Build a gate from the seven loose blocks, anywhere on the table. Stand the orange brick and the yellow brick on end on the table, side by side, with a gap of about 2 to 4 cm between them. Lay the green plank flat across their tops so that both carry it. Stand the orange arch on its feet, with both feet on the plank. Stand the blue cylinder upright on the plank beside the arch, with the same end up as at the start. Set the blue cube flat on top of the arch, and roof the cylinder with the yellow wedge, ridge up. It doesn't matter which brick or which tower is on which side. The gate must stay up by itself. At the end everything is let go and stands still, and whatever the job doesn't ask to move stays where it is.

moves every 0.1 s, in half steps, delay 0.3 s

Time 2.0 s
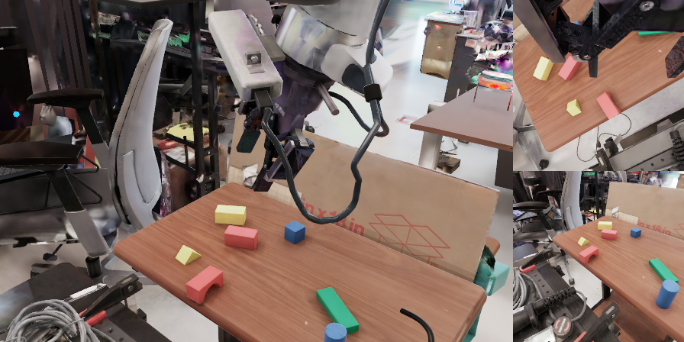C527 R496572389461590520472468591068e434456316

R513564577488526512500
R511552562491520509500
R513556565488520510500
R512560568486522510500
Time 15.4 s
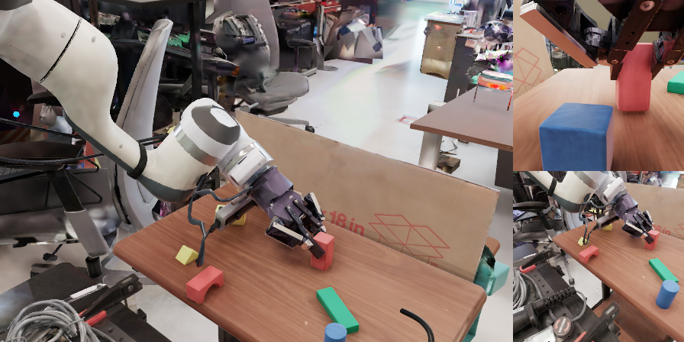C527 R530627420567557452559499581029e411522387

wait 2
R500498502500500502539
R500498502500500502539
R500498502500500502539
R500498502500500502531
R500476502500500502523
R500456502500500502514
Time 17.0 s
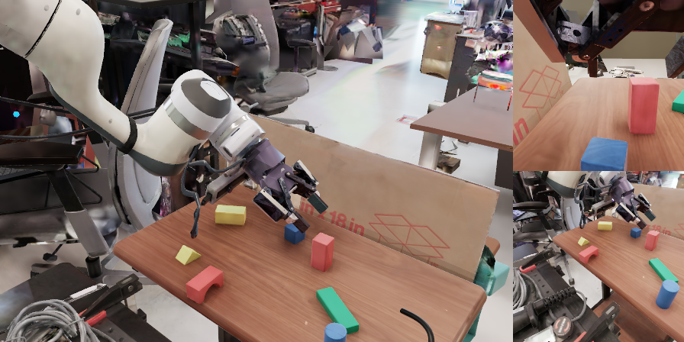C527 R523616429567562459552499585068e407513385

R430504524501482518500
R430502524501482518500
R425502528501480518500
R416504536503476521500
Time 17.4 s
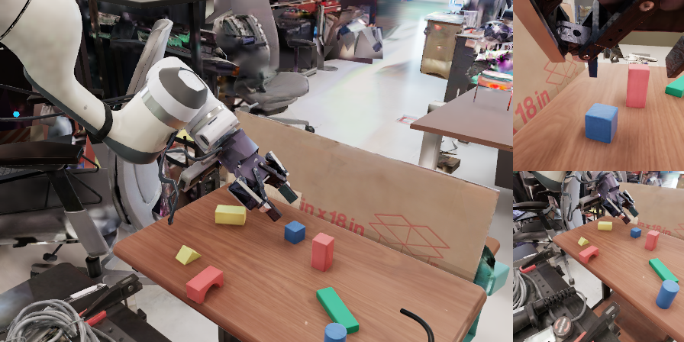C527 R511617437566568468543501590068e403507383

R432500524502482516500
R428500524502480516500
R425500528502478516500
R416504534503476519500
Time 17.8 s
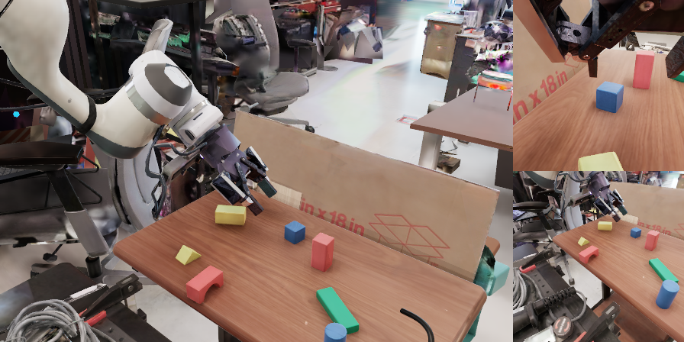C527 R502618444564573475535501594068e401504381

R432500522502482514500
R437500519500482514500
R443502518500482512500
R445504516500480512500
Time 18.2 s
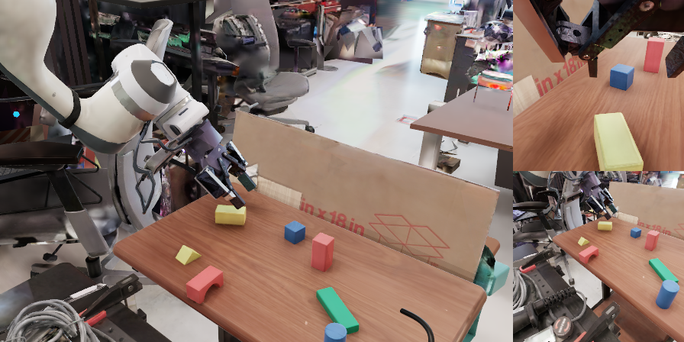C527 R492619452561577483526500597068e400502380

R450504513501482510500
R454502508499484508500
R464500501499488508500
R477504493497492506500
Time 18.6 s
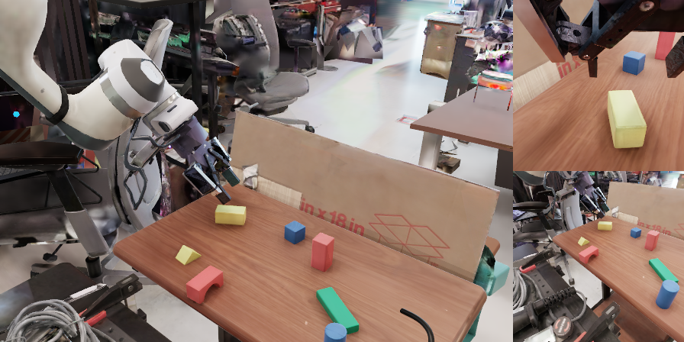C527 R485619457559580490518499598068e399500379

R488508486497494506500
R496514483497494506500
R500518484497494504500
R502520484497496504500
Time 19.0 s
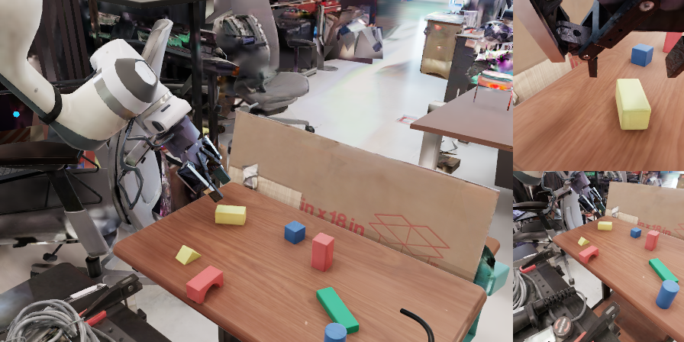C527 R482620459559581492515499599068e399500378

R502520486497496504500
R502516488495496503500
R501512490495496503500
R499510490
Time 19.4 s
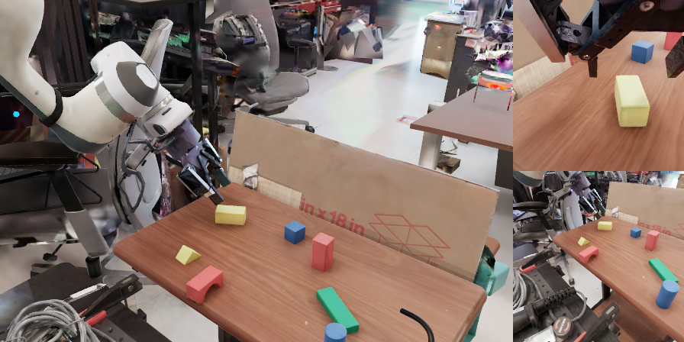C527 R483622458558581493514498599068e399500379

R499508492
R499508492
R499506494
R499504494
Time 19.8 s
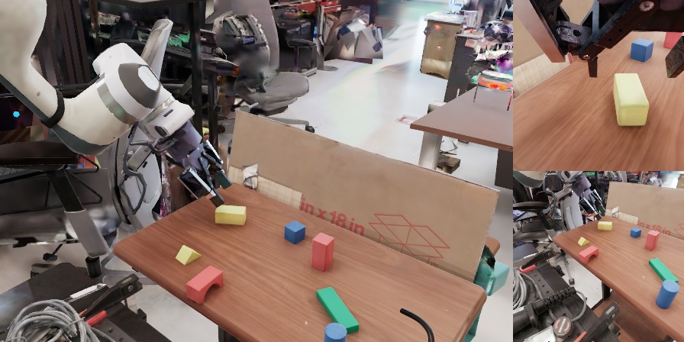C527 R483622458557582493514499599068e400500379

R501502496
R499500496
hold
hold
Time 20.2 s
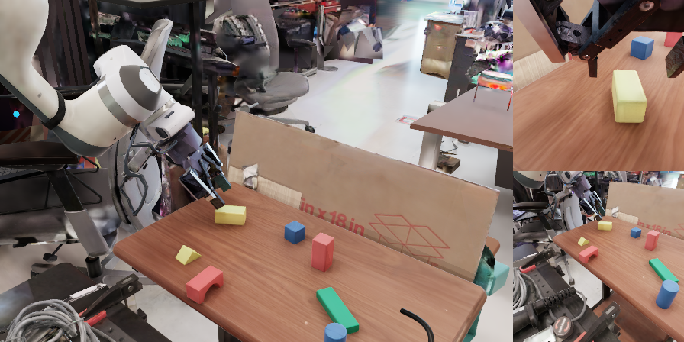C527 R483623457557582492513500599068e400500379

R498498498
R498496498
R498496500
R498496500
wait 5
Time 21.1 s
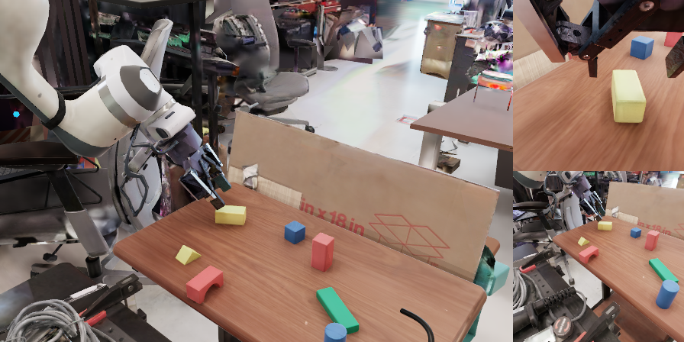C527 R483623457557582493512500599068e401500379

hold
R509524507
R520546515
R526556514
R532560517
R530552516
R522542515
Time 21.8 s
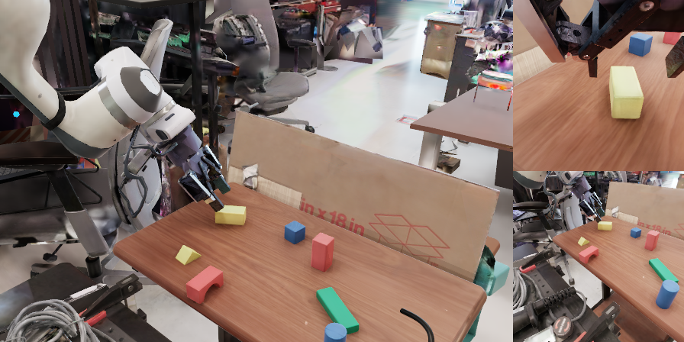C527 R483626456556583492513501599068e402501379

R512530512
R507520509
R505516509
R505514507
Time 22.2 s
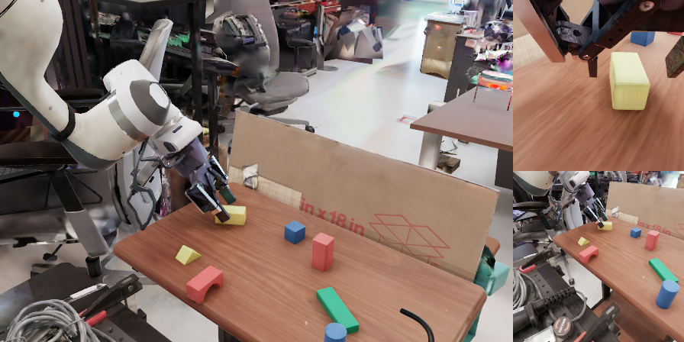C527 R485631456556583492512501599068e403504381

R505514505
R505514505
R505514505503500496460
R505514505503500496460
R507514505503500496460
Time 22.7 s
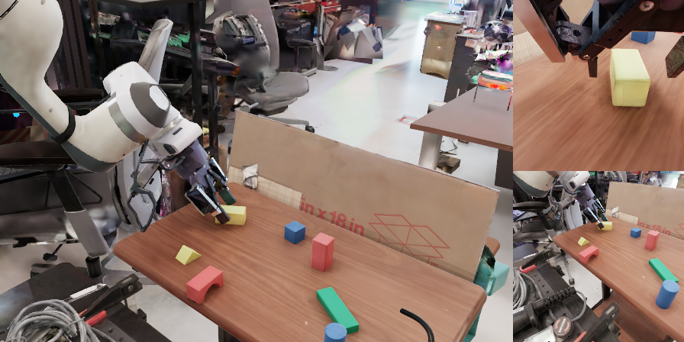C527 R485631456556583492512501599068e403504381

R506512503503502496460
R506508503503502496460
R505502505503502496462
R505474507502502498470
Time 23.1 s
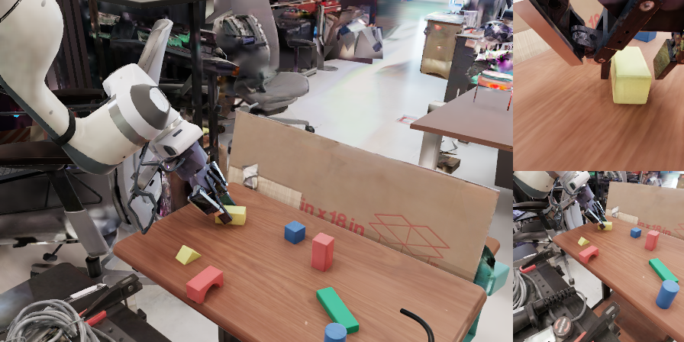C527 R485633456556583493511501599038e403505382

R503452507502502498470
R517426494505502507470
R525406479508504515490
R541412457514506528490
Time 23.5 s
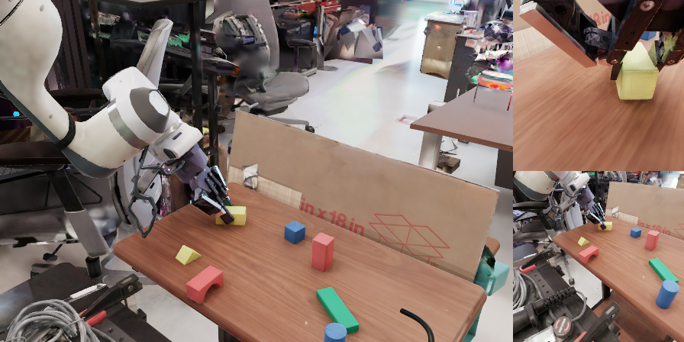C527 R486632456557582493512500599030e403505381

R549424438519506539490
R541444439517504539490
R539454437518502543490
R533456440520502545490
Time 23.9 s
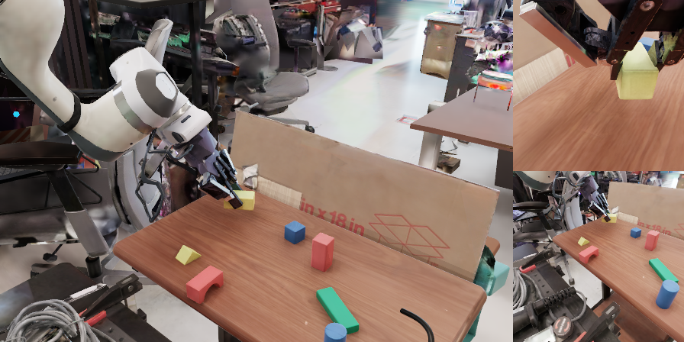C527 R493621455553585497516494599030e407498379

R517460452518500541490
R523454453520500541490
R527448451522500542490
R520452458519500537490
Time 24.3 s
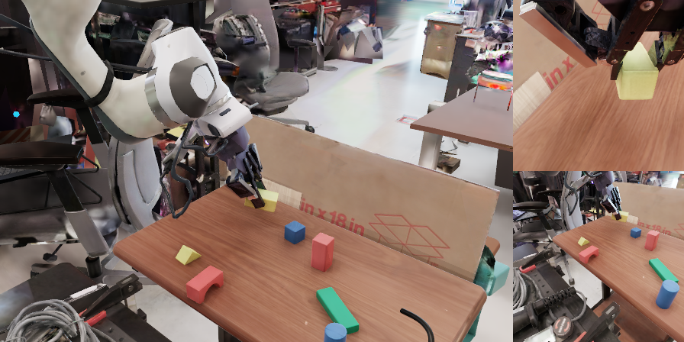C527 R503618446538593502522489597030e422487373

R531446454521500537490
R535444453521502539490
R522450457517500535490
R529448454517500537490
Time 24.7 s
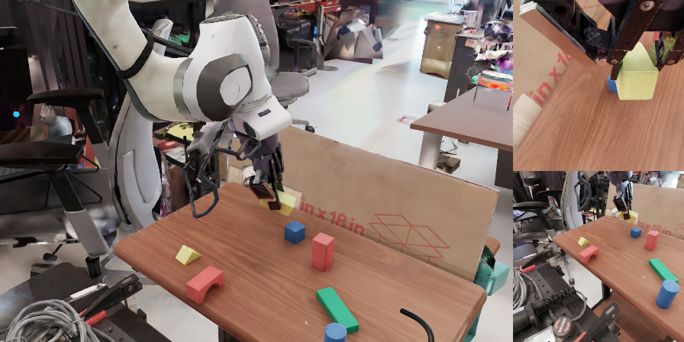C527 R511614440522597510528484595030e437480364

R531444454516500541490
R523448465515498537490
R535444465517500539490
R542442464519500539490
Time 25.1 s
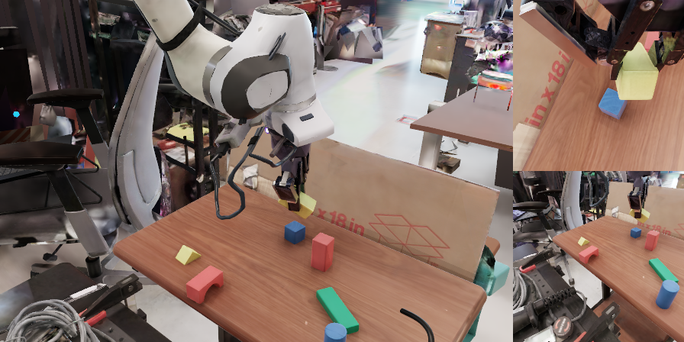C527 R518610432506598518535481592030e447477356

R532448472517498535490
R541446468517500537490
R545446466518500541490
R538452475515500535490
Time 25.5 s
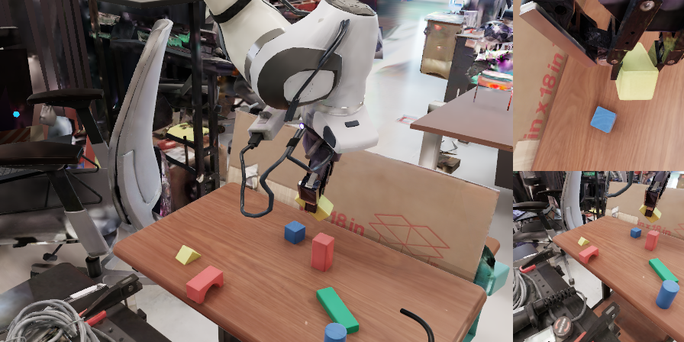C527 R526606425490596525542481589030e455476349

R550456473517500537490
R555460470516500541490
R543468480515500535490
R545490482517500539490
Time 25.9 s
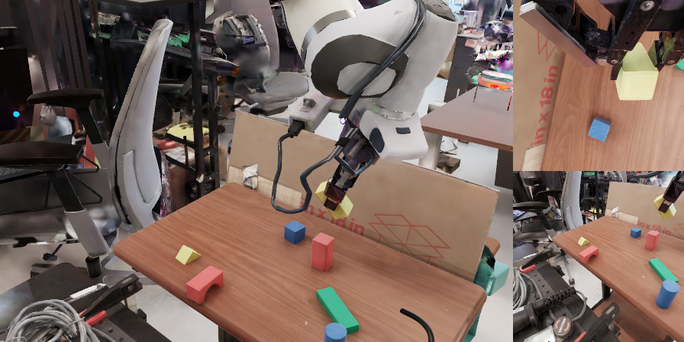C527 R533600418475591532548483586030e462478344

R538508487518500543490
R527540498517500549490
R520566503517502549490
R515560508515500539490
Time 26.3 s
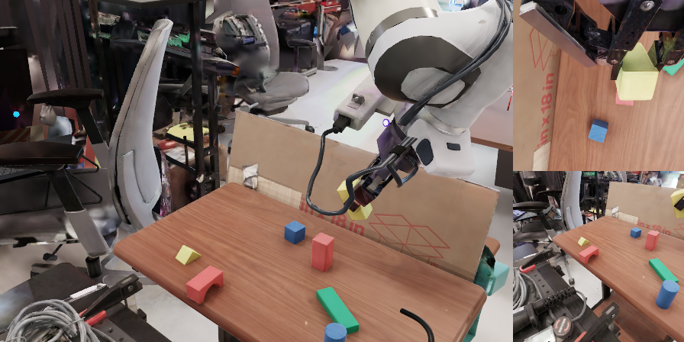C527 R539598413459583539554487583030e471485342

R510566514515500537490
R508560515513498534490
R508550515513498532490
R510544512509500523490
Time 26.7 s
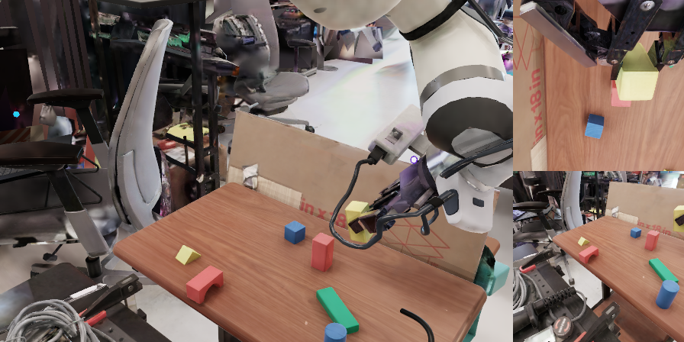C527 R540609412445570545558494581030e482499341

R513534508506500517490
R513522508504500511490
R511508508503500508490
R509500507503500508490
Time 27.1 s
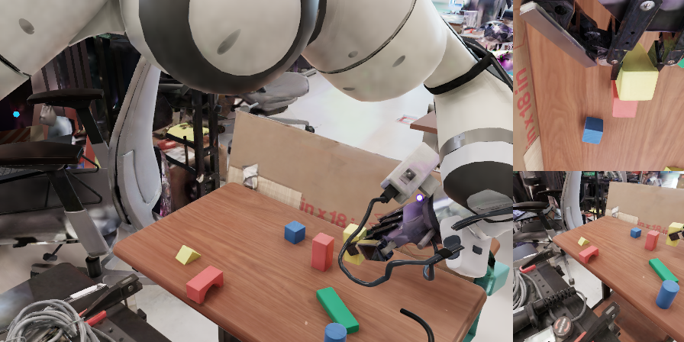C527 R540621413437561548559497581030e489513341

R507496505503500508490
R506494503503500507490
R506496501503500507490
R504496501503500507490
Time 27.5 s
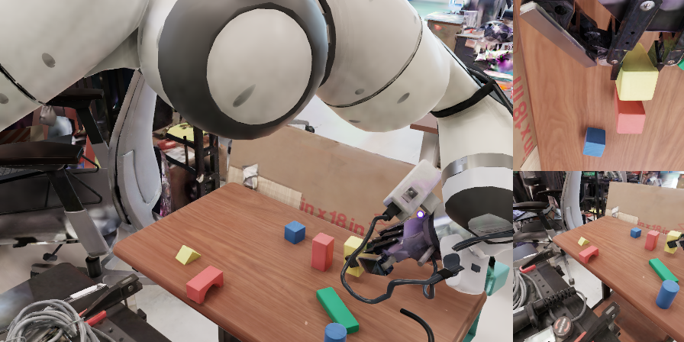C527 R540625413436560548558497581030e490519341

R504492501503500507490
R504486501503500507490
R506482501503500507490
R506480501
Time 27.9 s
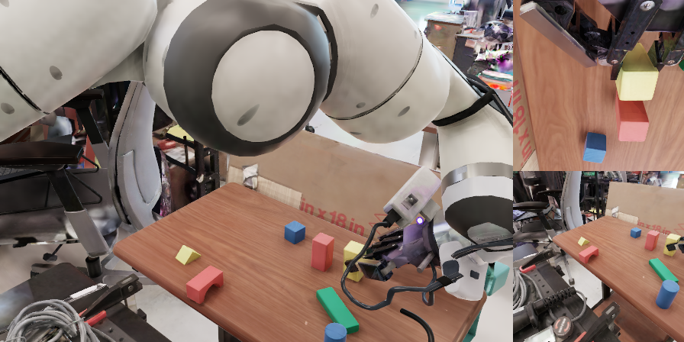C527 R540628413436560548559498581030e491522341

R504480501
R504480501
R504482499
R502486498
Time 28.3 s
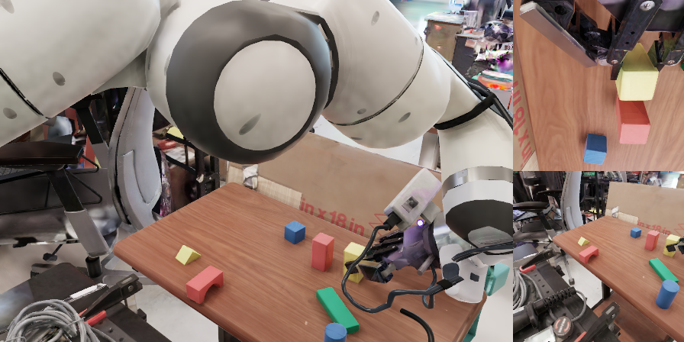C527 R541628414436559548559498581030e491523341

R500494498
hold
R496502499
R496504499
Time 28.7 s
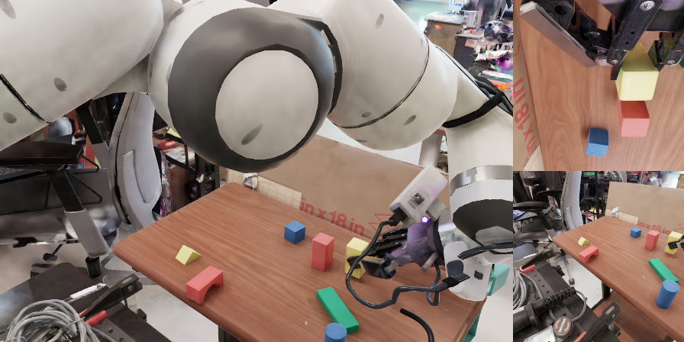C527 R541625414435557550559498581030e492524340

hold
hold
hold
hold
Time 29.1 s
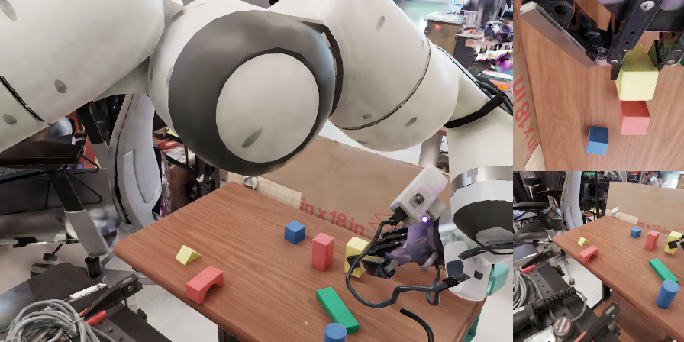C527 R541626414434557549559498581030e492524340

hold
hold
hold
R498504498498498500490
R497508495496498501490
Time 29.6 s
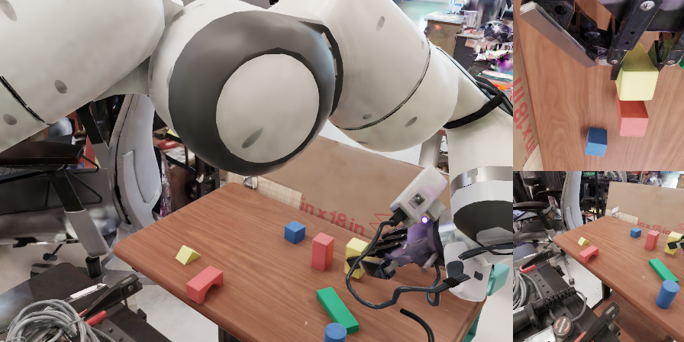C527 R541626413434557549559498581030e492524340

R493514493
R493516493495498505490
R493516493497498506490
R497512495
R501508496
R503504496
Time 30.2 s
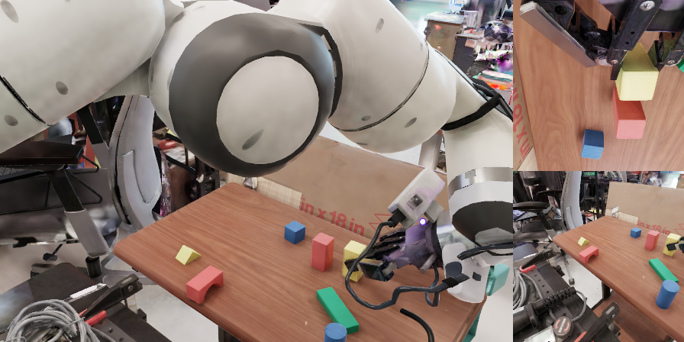C527 R540627413433557547558501582030e492525340

R503500496
R503500496
R501500496
R501502496
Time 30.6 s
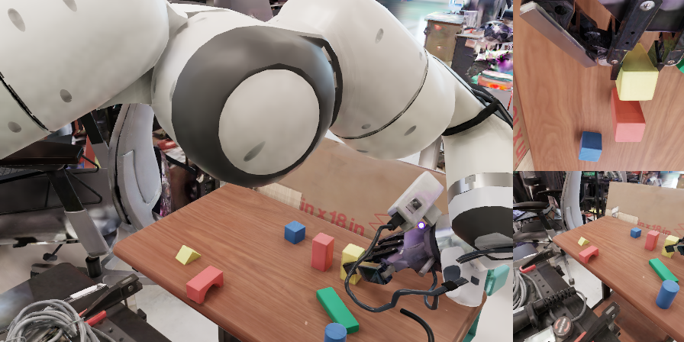C527 R539628413432557547558502582030e492527340

R501502496
hold
hold
hold
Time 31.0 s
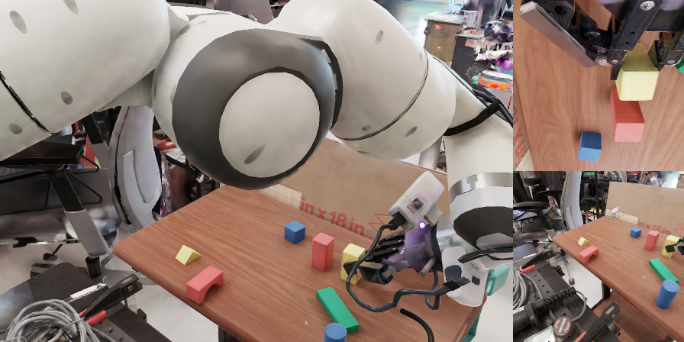C527 R540628412432557546557502582030e492527340

hold
R500500500500500500539
R500500500500500500539
R500500500500500500539
R500500500500500500531
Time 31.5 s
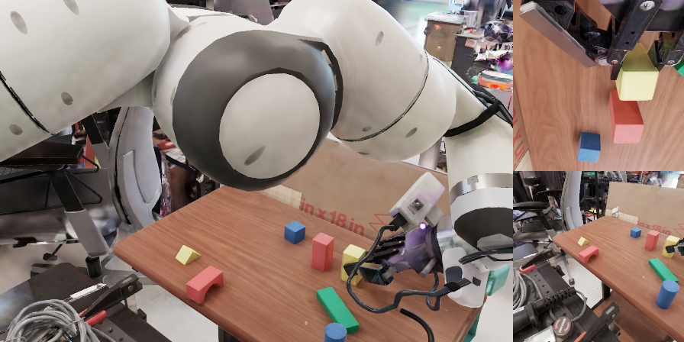C527 R540628412432557546557502582030e492527340

R500478500500500500522
R500458502500500500514
R500426500494502497505
R500396500489506494500
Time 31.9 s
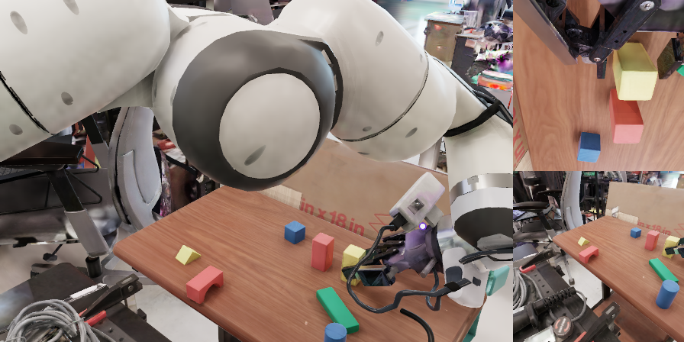C527 R540628412432557546557502582063e492526340

R493398493478510487500
R482410483466514481500
R470438469459516476500
R460462458455520473500
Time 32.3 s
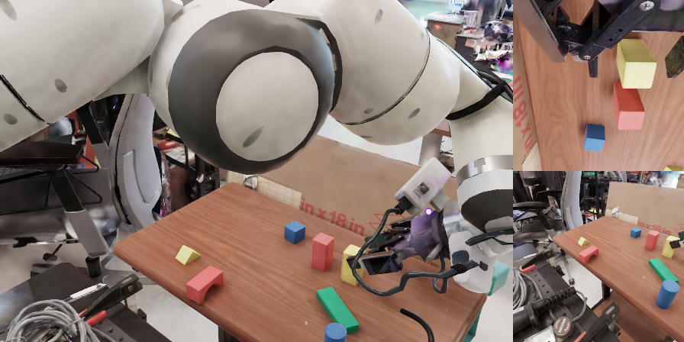C527 R542619413434559546559503581068e490520341

R451478444456522471500
R447484434456524469500
R444486427458524470500
R442482427460526468500
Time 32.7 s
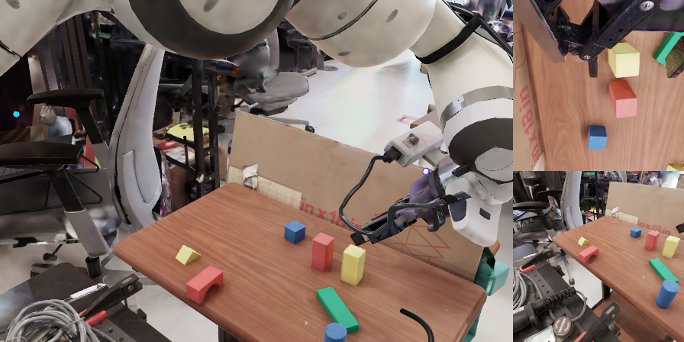C527 R542611411445574538566512574068e482503344

R442480427462526468500
R442478427464526467500
R442480429467526465500
R443482431469526465500
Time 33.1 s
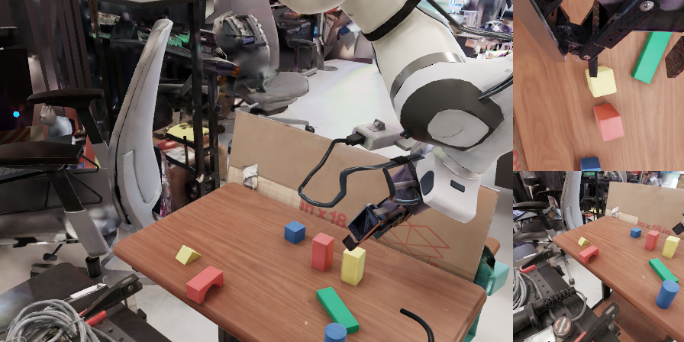C527 R539611403460588526576516563068e471488346

R448492442469526463500
R453502451471526463500
R461524464475526464500
R467540475477524464500
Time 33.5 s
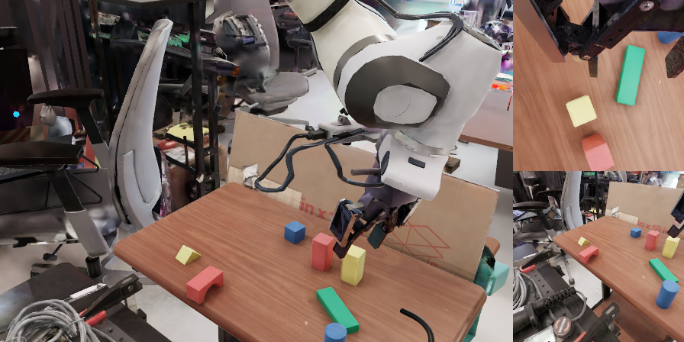C527 R536610395478597513586513549068e460478347

R472534482486516474500
R478536485490508482500
R488536486497504490500
R496536485499500494500
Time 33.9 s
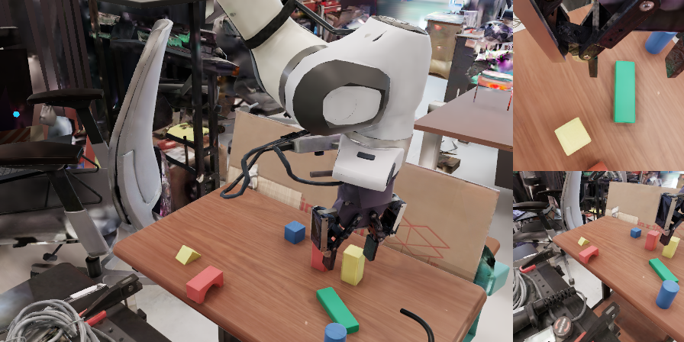C527 R532614392495600502593504536068e453475350

R496534487499500494500
R495530493
R494526497
R492524501
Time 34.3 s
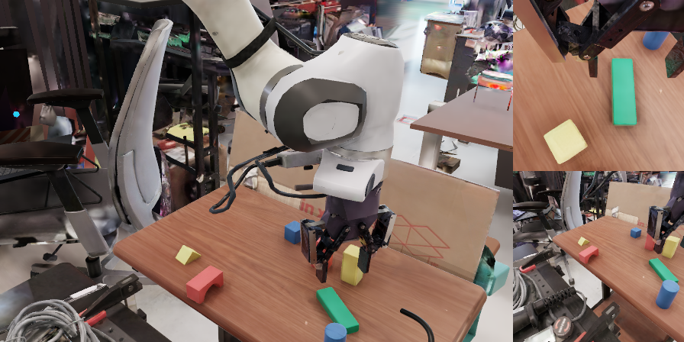C527 R532619391498600499594503534068e452477352

R491524505
R491524507
R491520509505498497500
R493514509505498497500
